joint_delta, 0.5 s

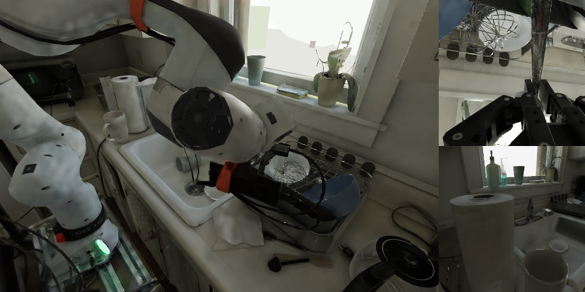R joints -27 -17 -31 -136 57 124 -108, 402 -345 281, 79 23 -57, -31 95 -3, 10. Camera 4 -594 577, 58 61 -54, 73 -69 -1

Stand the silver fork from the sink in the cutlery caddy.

R521594438556728495388490
